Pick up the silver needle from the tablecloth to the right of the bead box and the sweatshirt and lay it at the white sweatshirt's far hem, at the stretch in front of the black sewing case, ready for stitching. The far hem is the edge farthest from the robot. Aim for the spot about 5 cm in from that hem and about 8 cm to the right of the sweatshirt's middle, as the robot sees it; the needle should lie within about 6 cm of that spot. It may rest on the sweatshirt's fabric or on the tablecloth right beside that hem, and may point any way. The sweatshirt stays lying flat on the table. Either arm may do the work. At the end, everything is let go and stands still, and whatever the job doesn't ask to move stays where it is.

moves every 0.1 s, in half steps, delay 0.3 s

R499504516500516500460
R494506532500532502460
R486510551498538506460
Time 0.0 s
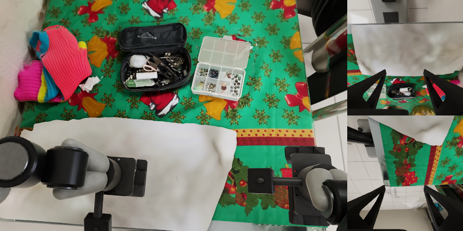C571 R553649260500600503505497600089e605563203 L463648263499600504400499507089e400578208

R481516555496538506473
R483520561498540504489e471552559
R477520559498538506500e467552558
R479518561498538506500
R481518563500538506500
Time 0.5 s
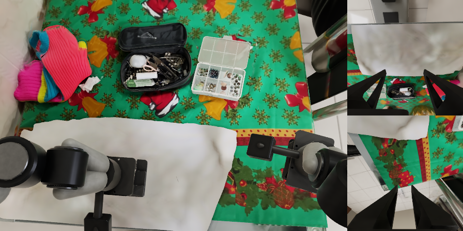C571 R554651271501600503533497594029e602572212 L463648263499600504400499507089e400578208

R479526553498538506500
R479528553496538506500
R477530553496538506500
R479528557498538506500
R479528557500538506500
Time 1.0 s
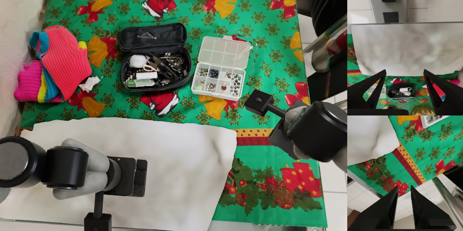C571 R552655287501600504563497578028e593587224 L463648263499600504400499507089e400578208

R479530555500538506500
R476540545498538506500
R476542541498534506500
R475530521498520506500
R479524517500518504500
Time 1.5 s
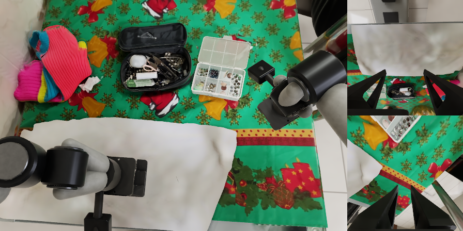C571 R551663303501600506586497551028e580595233 L463648263499600504400499507089e400578208

R491524522502520502500
R491528518500518502500e467502516
R493524516500514500500e473494515
R493512512500510502500
R489502517502512504500
